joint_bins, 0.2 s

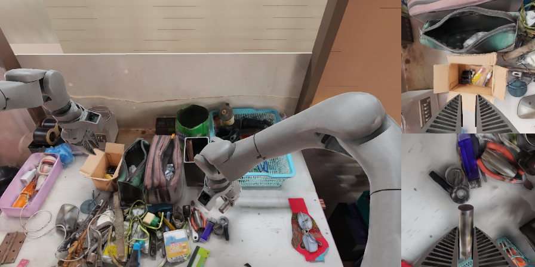R joints 25 -20 -132 -111 14 -38 56, 496 -115 71, 21 -22 -95, 69 73 -1, 22. L joints -40 46 147 -73 -34 1 -57, 639 375 200, 22 -4 -97, -96 14 -23, 23. Camera -16 -8 883, 73 -1 -68, -1 -100 0

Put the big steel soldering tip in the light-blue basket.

132 125 132 118 128 121 132 19 128 128 128 128 128 128 128 52
